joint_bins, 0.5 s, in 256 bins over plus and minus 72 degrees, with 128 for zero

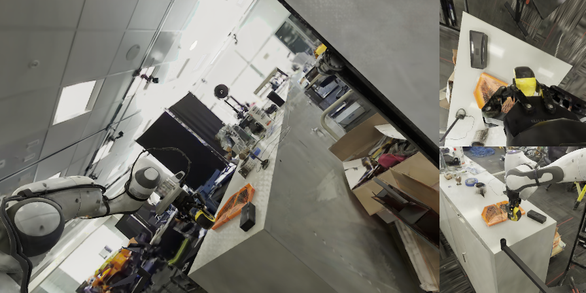R joints 20 15 18 -100 -5 114 -11, 504 373 112, 0 0 -100, -75 66 0, 49. Camera 228 -517 317, 55 83 -7, 52 -41 -75

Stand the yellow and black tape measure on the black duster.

117 125 120 123 131 130 119 28
